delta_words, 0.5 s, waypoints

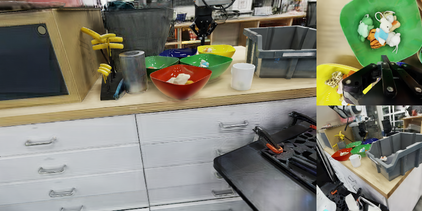R 197 157 869, 1 100 -7, -99 0 -13, 0. Camera 305, -4 48 88, 100 7 0

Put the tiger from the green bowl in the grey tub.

R right 1 down 9 near 8 tipaway 3 cw 27 tipleft 1 open 53
